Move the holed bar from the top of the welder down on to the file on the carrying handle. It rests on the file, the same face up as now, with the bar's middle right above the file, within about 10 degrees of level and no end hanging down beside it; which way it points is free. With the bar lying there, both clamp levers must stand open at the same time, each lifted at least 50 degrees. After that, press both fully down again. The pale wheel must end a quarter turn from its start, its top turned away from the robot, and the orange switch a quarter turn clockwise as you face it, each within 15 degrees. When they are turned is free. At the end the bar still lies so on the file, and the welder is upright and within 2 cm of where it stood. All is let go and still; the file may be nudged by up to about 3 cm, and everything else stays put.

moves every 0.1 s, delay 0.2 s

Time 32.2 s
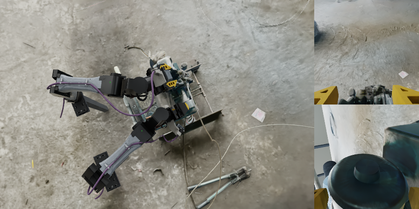C583 R537752274575554538450584478075 L519710303587528541540509409047

R503499502493498521490 L475546494501500509500
R503499502494498521490 L477547494503500506500
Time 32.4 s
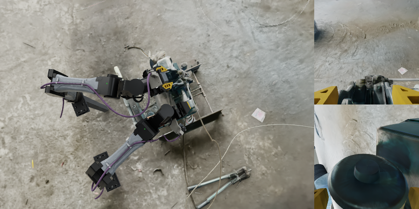C583 R537752274570562536443578475075 L516713302586530540539510409047

R503499502497498515490 L480546496505500502500
R502500502499498508490 L483542497506500499500
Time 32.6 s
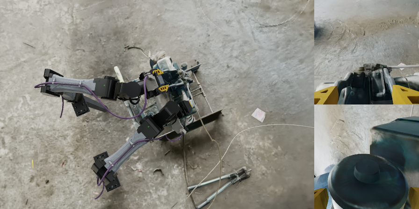C583 R537751274560574531433567470075 L511720300586532539538511408047

R501498501502498503514 L487535498507500495500
R501496500502499502508 L489532499508500494500
